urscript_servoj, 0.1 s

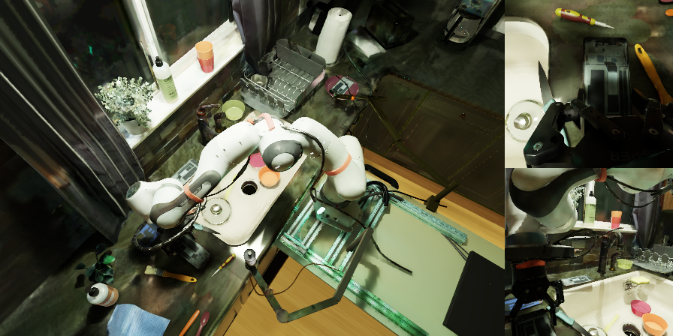R joints 34 46 23 -80 5 106 48, 556 -344 44, -1 46 -89, 100 4 1, 77. Camera 652 64 1182, -41 -32 -85, -62 79 0
servoj([0.5867, 0.8014, 0.4027, -1.3918, 0.0816, 1.8507, 0.8335])
rq_move(32)

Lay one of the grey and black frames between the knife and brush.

servoj([0.5972, 0.8818, 0.3977, -1.3152, 0.0932, 1.8188, 0.8443])
rq_move(98)
